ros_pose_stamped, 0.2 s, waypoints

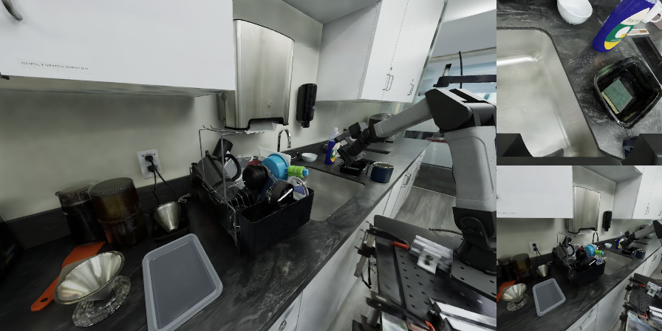R 413 -316 113, 50 -56 -66, -40 -83 40, 42. Camera 126 618 410, 74 -57 -35, -61 -79 -1
pose: {position: {x: 0.4135, y: -0.3162, z: 0.1130}, orientation: {x: 0.902, y: -0.128, z: 0.315, w: 0.265}}
gripper: {position: 0.0423}

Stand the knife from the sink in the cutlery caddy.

pose: {position: {x: 0.4121, y: -0.2757, z: 0.1144}, orientation: {x: 0.923, y: -0.016, z: 0.296, w: 0.244}}
gripper: {position: 0.0433}
